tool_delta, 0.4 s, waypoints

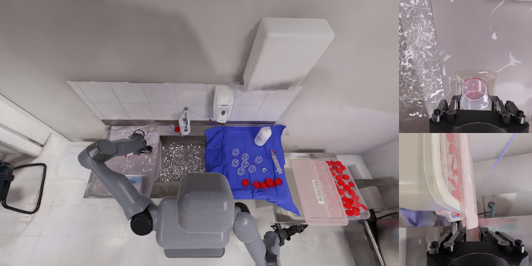R 818 1411 -14, 95 16 27, 18 -98 -6, 23. L -381 1255 508, 2 99 17, -100 1 9, 46. Camera 1637, 2 88 47, 100 -2 0

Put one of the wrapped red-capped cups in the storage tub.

R521522477541496529501 L500500500500500500498
